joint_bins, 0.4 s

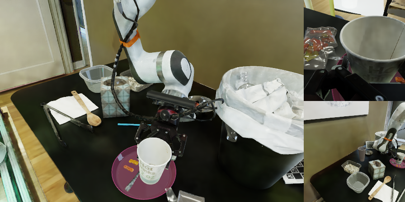R joints -9 49 -7 -105 -34 101 -23, 357 -260 66, -77 -42 -47, -49 87 3, 78. Camera 119 -501 492, 57 61 -55, 75 -66 4

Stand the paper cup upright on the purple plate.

128 128 128 128 128 128 128 223
